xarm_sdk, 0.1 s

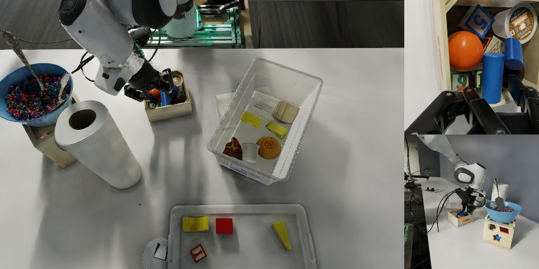R 469 -18 64, -11 31 -94, -18 93 33, 46. Camera 918 110 670, -48 -2 -88, -1 100 -1
arm.set_servo_cartesian([469.3, -17.5, 64.1, 160.9, -2.7, -167.9])
arm.set_gripper_position(445)

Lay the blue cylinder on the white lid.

arm.set_servo_cartesian([469.4, -11.4, 54.2, 161.2, -1.2, -169.0])
arm.set_gripper_position(452)
